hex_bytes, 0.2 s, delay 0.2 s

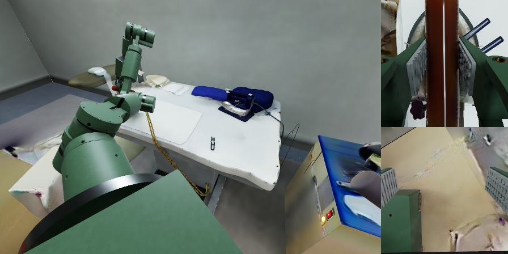R 506 588 -239, 24 95 18, 57 1 -82, 85. L -384 426 857, -36 91 18, 46 1 89, 30. Base. Head 55 39. Camera 591, 0 63 78, 100 1 0

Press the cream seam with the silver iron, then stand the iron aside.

8008008008008008000006AE8825FF7C0809889FFF800800800800800
